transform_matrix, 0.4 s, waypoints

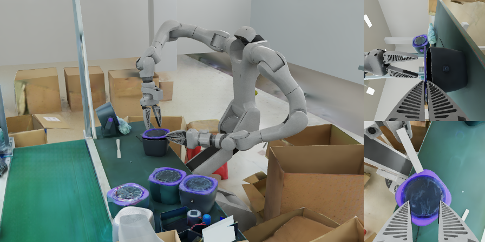R 466 -109 151, -6 16 -98, 92 38 1, 69. L 412 -23 117, 75 -66 -6, -5 4 -100, 4. Camera 944 1695 858, -31 -89 -34, -94 33 0
right matrix: -0.380 0.923 -0.060 0.466 0.909 0.384 0.162 -0.109 0.173 0.007 -0.985 0.151; gripper: 0.069
left matrix: -0.663 -0.048 0.747 0.412 -0.749 0.039 -0.662 -0.023 0.003 -0.998 -0.061 0.117; gripper: 0.004

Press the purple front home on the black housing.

right matrix: -0.373 0.926 -0.066 0.465 0.911 0.378 0.162 -0.109 0.175 0.000 -0.985 0.143; gripper: 0.070
left matrix: -0.661 -0.047 0.749 0.412 -0.750 0.040 -0.660 -0.023 0.001 -0.998 -0.062 0.116; gripper: 0.000
